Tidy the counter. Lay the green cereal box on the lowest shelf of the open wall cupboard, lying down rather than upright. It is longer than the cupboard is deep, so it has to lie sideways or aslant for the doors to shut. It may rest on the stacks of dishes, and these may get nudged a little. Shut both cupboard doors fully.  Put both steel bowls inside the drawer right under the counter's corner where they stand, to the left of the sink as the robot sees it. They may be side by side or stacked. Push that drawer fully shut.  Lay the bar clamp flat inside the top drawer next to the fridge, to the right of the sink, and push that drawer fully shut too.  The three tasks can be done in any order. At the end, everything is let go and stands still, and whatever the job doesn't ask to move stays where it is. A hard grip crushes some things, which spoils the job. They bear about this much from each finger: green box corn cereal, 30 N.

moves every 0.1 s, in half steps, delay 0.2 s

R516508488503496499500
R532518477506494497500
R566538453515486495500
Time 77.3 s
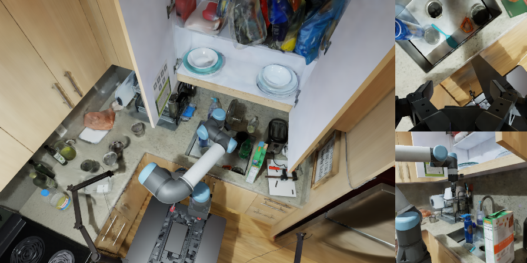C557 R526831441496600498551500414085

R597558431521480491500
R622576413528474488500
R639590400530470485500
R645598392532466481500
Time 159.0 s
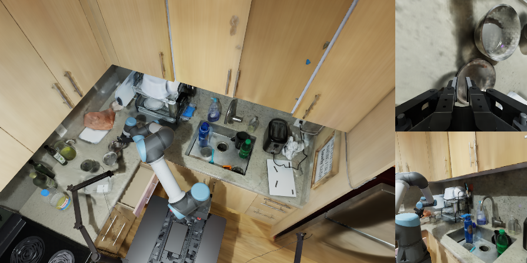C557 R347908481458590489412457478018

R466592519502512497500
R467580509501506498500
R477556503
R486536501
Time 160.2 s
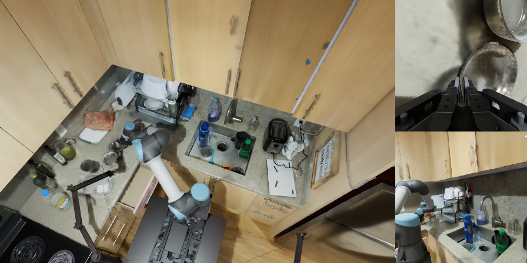C557 R341925487459591494410459487005

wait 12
R501480510
R501464522499496502495
R502416529498490503495
R501374535499484506495
R512358511498474508496
R521354487498468508496
R548386433499456506496
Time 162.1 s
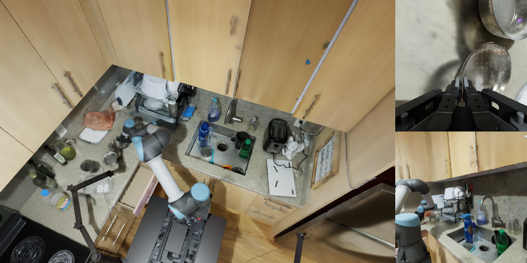C557 R341918489459591492411458484004

R570422386500446504496
R589456346500440504496
R601480321499434502496
R609494307499432502496
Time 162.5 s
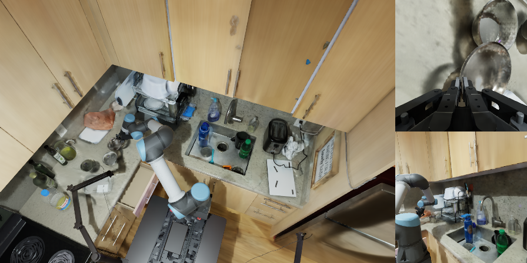C557 R345905483459590484416456469004

R611500301499430502496
R613504297499430502496
R612504294499430502496
R613506293499430502496
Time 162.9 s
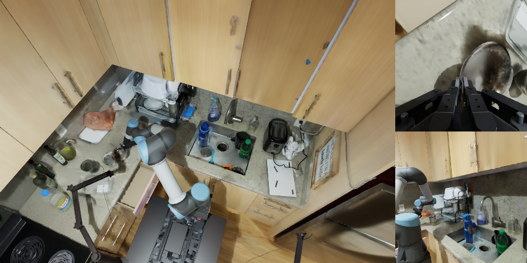C557 R358904461465590473427456448004

R613506293499430502496
R611516301499432502496
R607522307499434502496
R585550348499448502496
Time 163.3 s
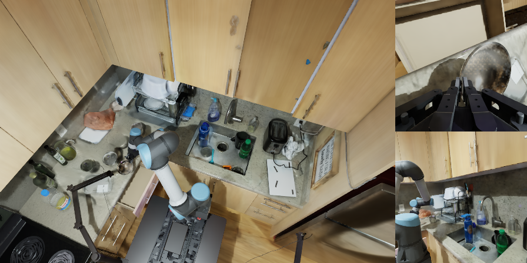C557 R371906436473589464446455429004

R566574386499462502496
R542584427500476500496
R524586458500486500496
R513564477500492500497
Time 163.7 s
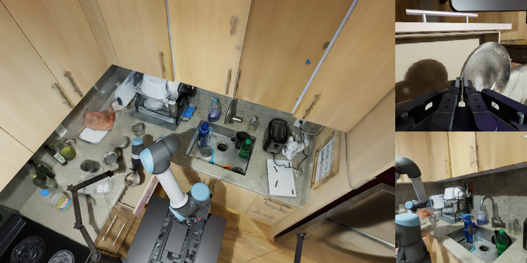C557 R382911417482589458463455419004

R507542488
R504524493
R502512497
R502506497
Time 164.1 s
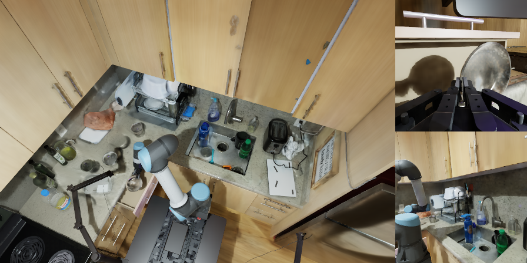C557 R384919414484589458467455417004

hold
hold
hold
hold
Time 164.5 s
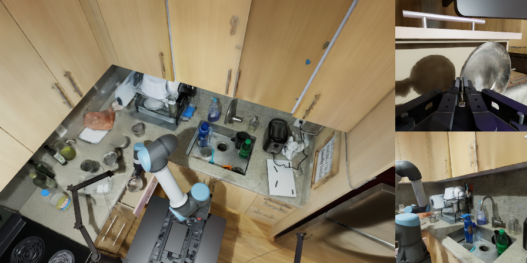C557 R384921413484589458467455417004

hold
hold
hold
hold
R499496502
R499496502
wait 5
R499516502
R499530502
R499550502
R501566503
R501576503
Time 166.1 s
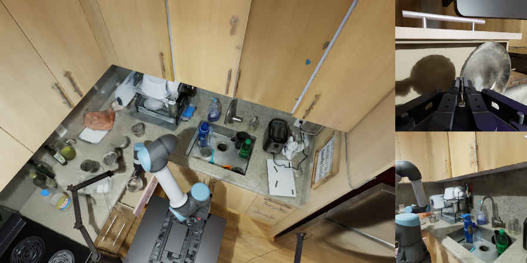C557 R384922413484589457467455417004

R501580503
R493576505
R487572506
R482570508
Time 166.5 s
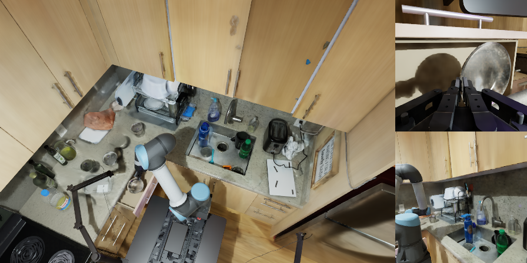C557 R384929413484589458467455417004

R476572509
R480586507
R484600504
R489602503
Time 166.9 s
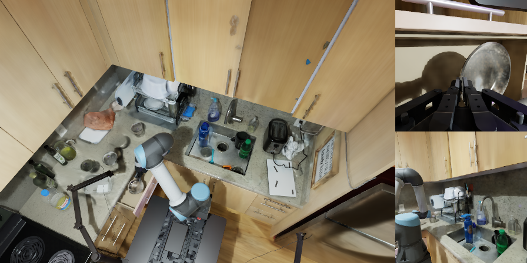C557 R382937415484589458467455417004

R493600500
R497588498
R499576497
R499556497
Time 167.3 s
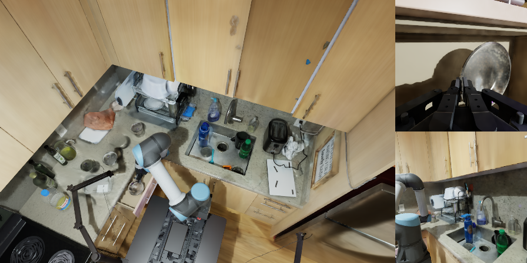C557 R380949416484589458467455417004

R502538497
R502522497500500500517
R502514497500500500517
R502508497500500500517
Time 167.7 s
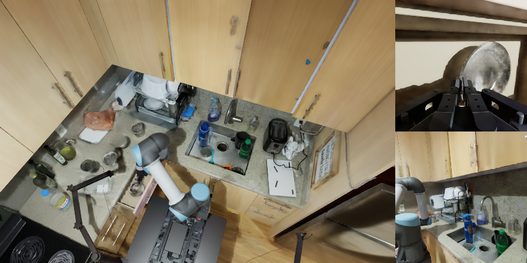C557 R380955416484589458467455417004

R502506497500500500517
R502506497500500500507
R502504497
R502504497
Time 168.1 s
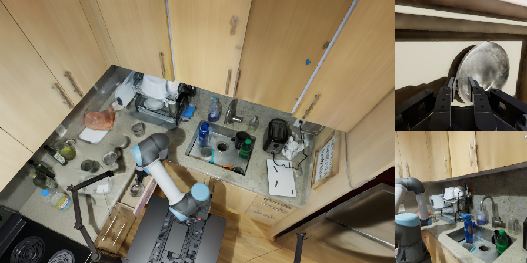C557 R380956416484589458467455417020

R501502498
hold
hold
hold
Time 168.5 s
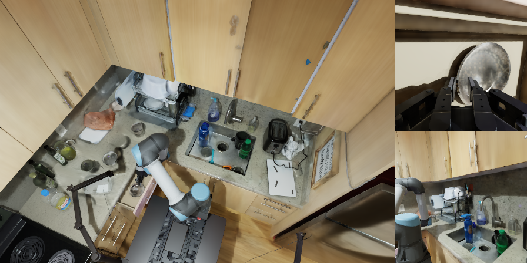C557 R380957415484589458467455417020

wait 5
R503478511
R507458520
R513408526505506499508
R521366528512510495508
R515330534517522491508
R508308539520532489508
R476314558521554487500
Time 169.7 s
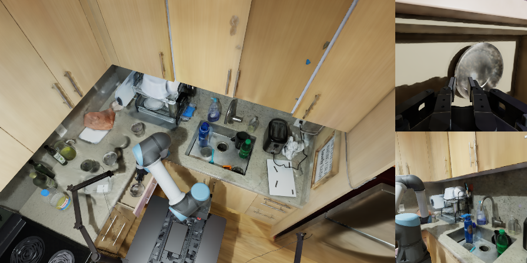C557 R381948417484590459466456417023

R446326573520570486500
R415352587515586486500
R393374597512596486500
R378390603512600486500
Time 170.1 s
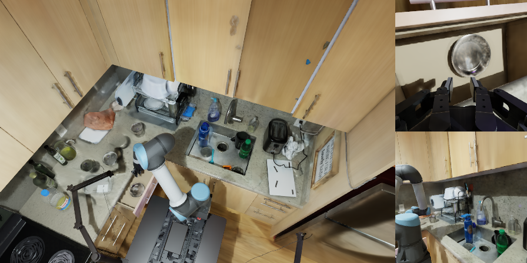C557 R379927424482594470448465422028

R371400608510602487500
R366404608510604487500
R365408609509604489500
R368426601508596491500
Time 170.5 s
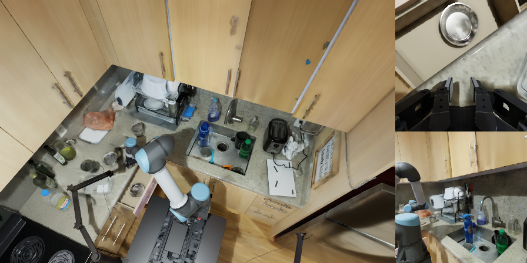C557 R366913435478596483419473448028

R371444596508586491500
R389474577506560494500
R404498558505540496500
R434508538504522498500
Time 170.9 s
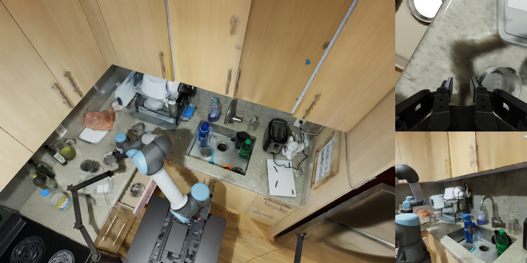C557 R350904447478597495404478483028

R459510523501510498500
R477508512
R489506507
R495504504
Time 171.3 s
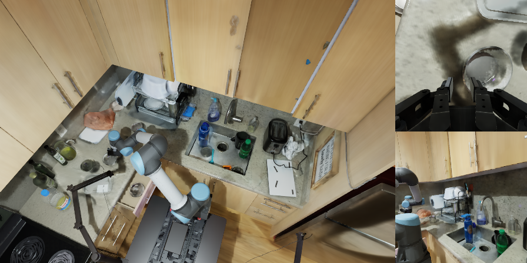C557 R341904453479598499402479495028

R498502503
hold
hold
hold
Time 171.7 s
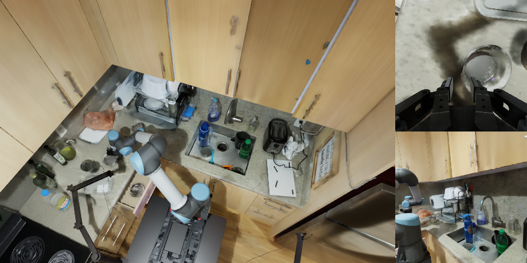C557 R340904453479598499402479496028

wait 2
R496522500
R491544499
R486570501
R479590500
R479588500
R481580501
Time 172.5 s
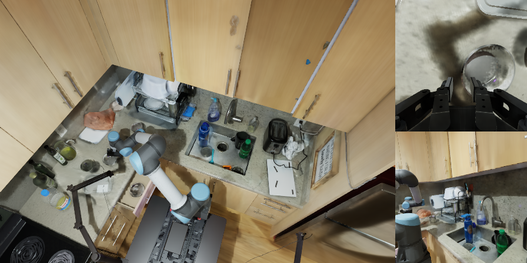C557 R339909453480598499402480496028

R486558501
R491536499
R496520500502500501472
R497510501502500501472
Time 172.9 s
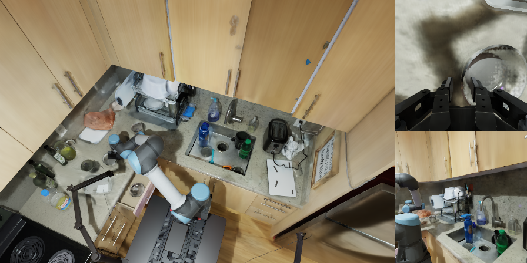C557 R337918454480598499402480496028

R497504501502500501472
hold
R501502498500500500485
hold
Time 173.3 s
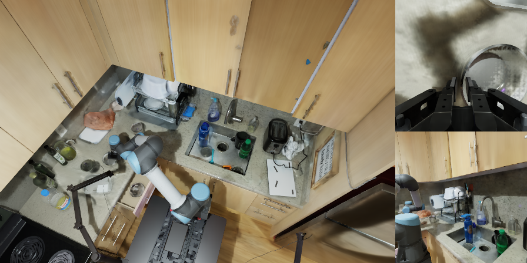C557 R336920454479598499402479496010

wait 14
R506478497500496500496
R510452494499490502496
R530426476499472502496
R551402460498456503496
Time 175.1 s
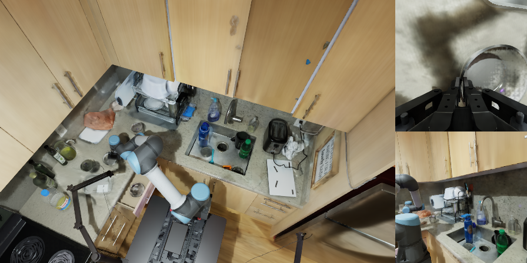C557 R336920454479598500402479495004

R582412430498436503496
R610430406498418503496
R631452386499406502496
R643470372499400502496
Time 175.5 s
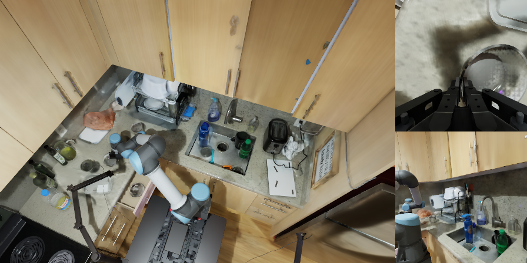C557 R342911449479598495404479480004

R650480367499396502496
R653484362499394502496
R653490362499396502496
R652496364499396502496
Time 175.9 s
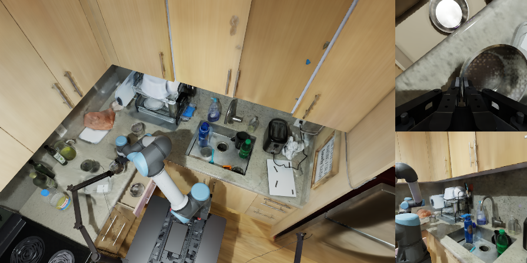C557 R358907434483598487420478444004

R628522387499414502496
R602546411499430502496
R568562442499454502496
R540570467501472503496
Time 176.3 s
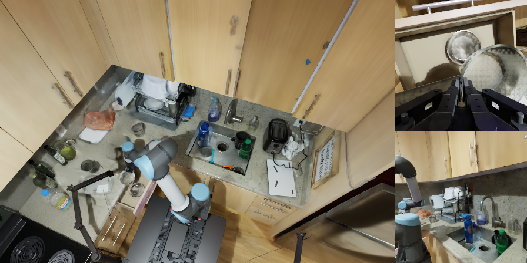C557 R376908419489598481450478416004

R521554484502486501496
R509538492502494501496
R504520498
R503510499
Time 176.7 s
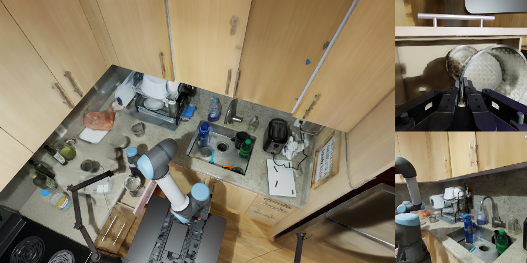C557 R382916413492597479463478410004

hold
hold
hold
hold
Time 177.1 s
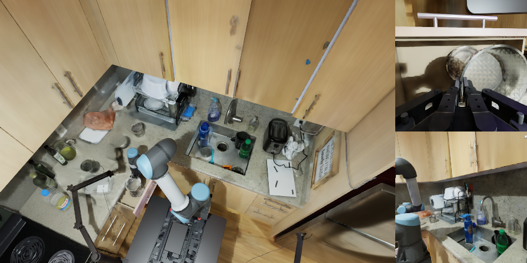C557 R383918413492598480464478409004

hold
R500512500
R500528500
R500548500
R502566501
R502578501
R503586499
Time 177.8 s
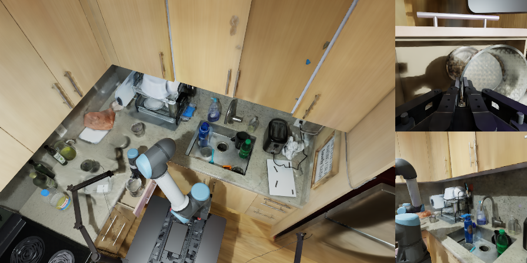C557 R383921413492598480464478409004

R502588501
R502588501
R496580502
R490570506
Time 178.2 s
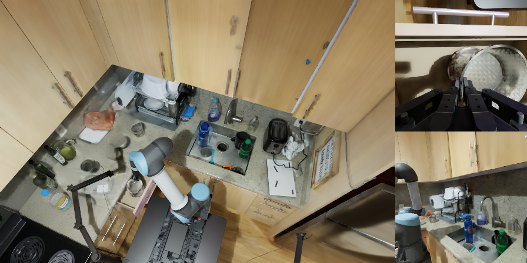C557 R383930413492598480464478409004

R484562507
R482556508
R484554507
R485552505
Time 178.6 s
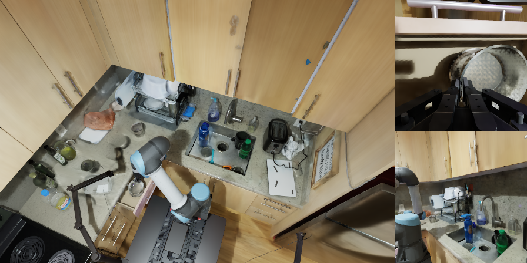C557 R383939413492598479464478409004

R488552505
R491552504
R492550502
R492548502
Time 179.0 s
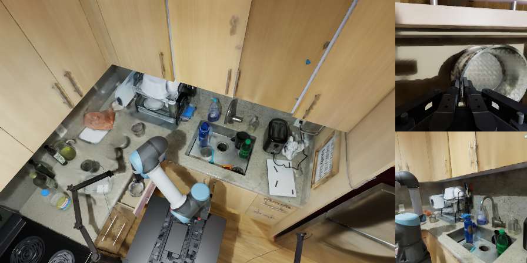C557 R381946414492598479464478409004

R492534502
R495522501
R495512501499500502518
R495506501499500502518
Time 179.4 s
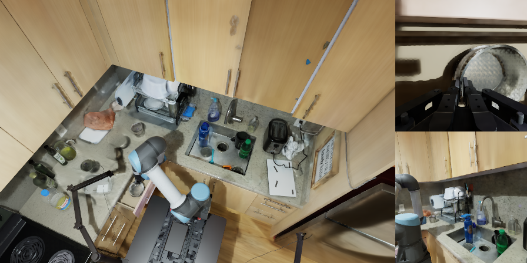C557 R381951414492598479464478409004

R495502501499500502518
R495502501500500500518
R496500502500500500509
hold
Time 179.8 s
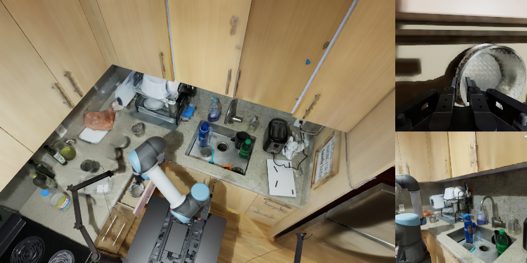C557 R381952414492597479464478409017

hold
hold
hold
hold
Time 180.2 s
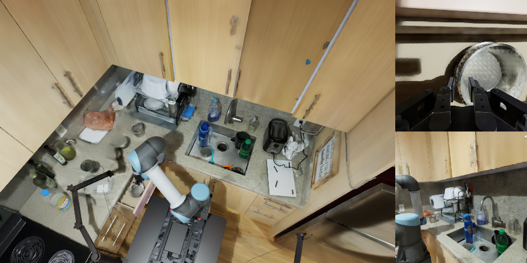C557 R380952414492597479464478409022

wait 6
R502478504
R504456509
R514410508
R521368508
R548352497
R571346488502500501500
R618384471505500503478
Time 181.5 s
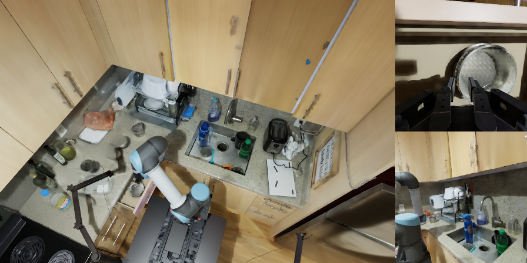C557 R381944415492597479464478409022

R657422459509500505478
R689464452509500508478
R707492446511500509490
R685532448509500508490
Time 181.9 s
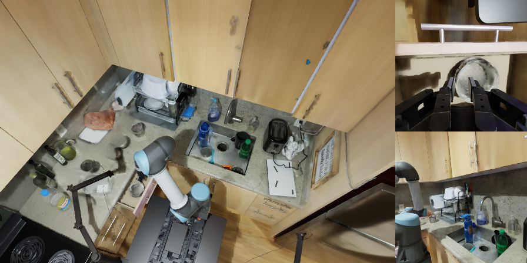C557 R394929412491598481464479409016

R656562449510500506500
R600596459507500504500
R554622467
R516618477
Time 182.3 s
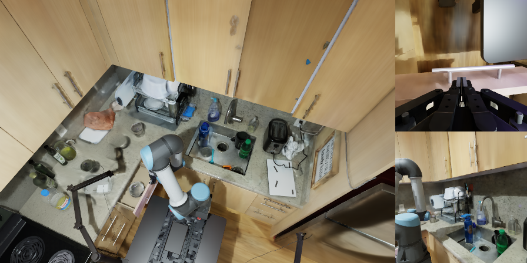C557 R416932406488598485465481408001

R493608484
R481578493
R474550501
R470528508
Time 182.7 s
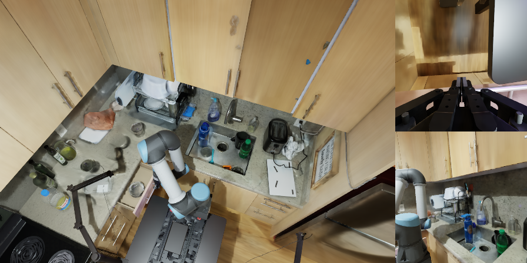C557 R420945403487598486465482408001

R469514510501500503499
R463506516
R458504517501500505499
R440504523504500509499
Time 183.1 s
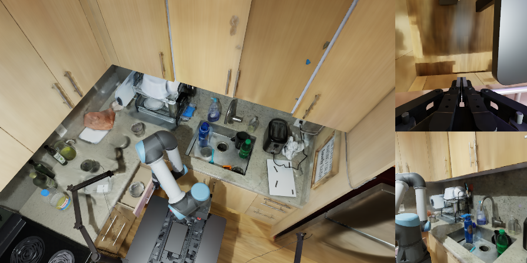C557 R417950403487598486465482408001

R426504529505500512499
R404504539509500521499
R386504545512500532499
R357508556519500550499
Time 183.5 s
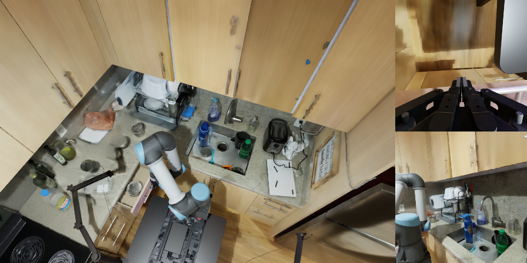C557 R411950405485598487466483408001

R336508564527500569499
R321510570533500584499
R316510571537500593499
R331508564534500589499
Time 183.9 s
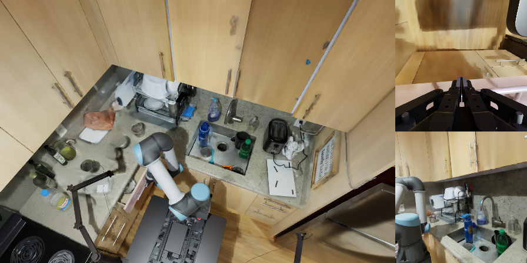C557 R395951412467594494468483407001

R349506558532500581499
R383504543525498565499
R410502531520498549499
R442502520513498533499
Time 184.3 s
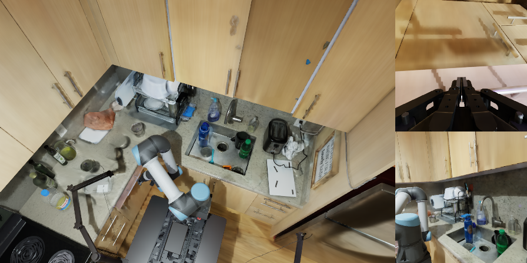C557 R375953420436577507473486405001

R466500511508498518499
R481500505505500512499
R490500501501500505499
R493500500
